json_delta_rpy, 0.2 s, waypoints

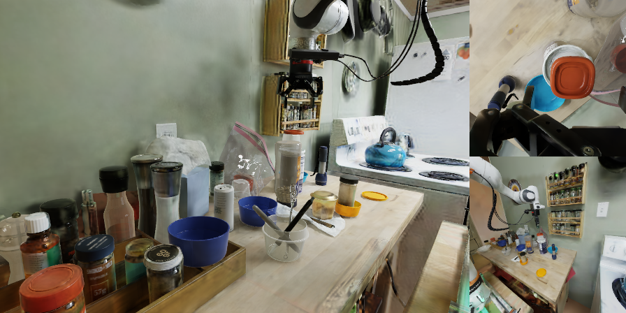R 554 -61 299, -1 0 -100, 69 72 0, 87. Camera 89 734 308, 68 -71 -19, -72 -69 2

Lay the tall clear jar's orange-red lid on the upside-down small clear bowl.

{"arm": {"position": {"x": -0.9, "y": -0.7, "z": 2.0}, "rotation": {"roll": -0.1, "pitch": -0.2, "yaw": -0.1}}}
